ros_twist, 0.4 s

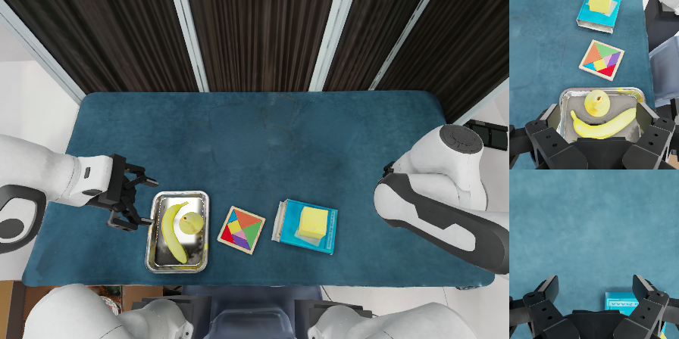R 352 -361 139, -1 0 -100, -98 18 1, 85. L 288 241 248, 4 -53 -85, -100 -7 0, 85. Camera 104 -12 877, 40 1 -92, 3 -100 0

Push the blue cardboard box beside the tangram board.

finished: true
